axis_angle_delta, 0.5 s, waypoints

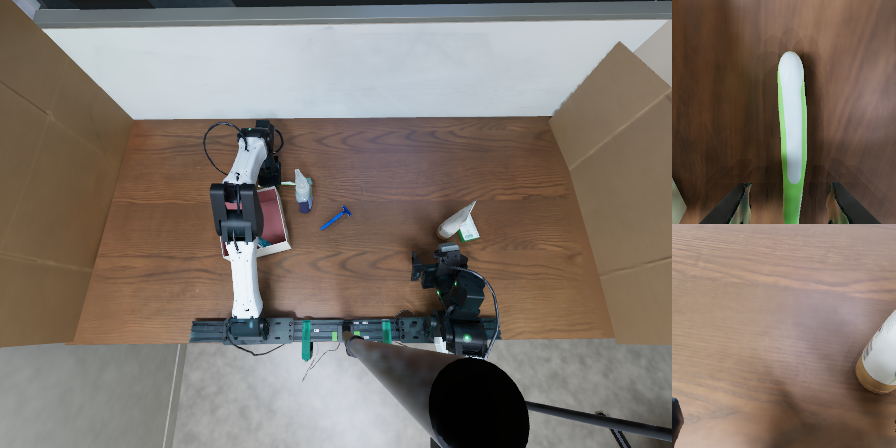R 204 -239 125, 86 10 -50, 13 -99 3, 92. L 481 242 19, -3 0 -100, 100 9 -3, 35. Camera 28 31 907, 32 0 -95, -1 -100 0

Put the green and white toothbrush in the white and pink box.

right position: 0.0 0.0 0.0
left position: -0.1 0.1 -0.4; rotation: -0.06 -0.94 0.34 1.7; gripper: 3.6
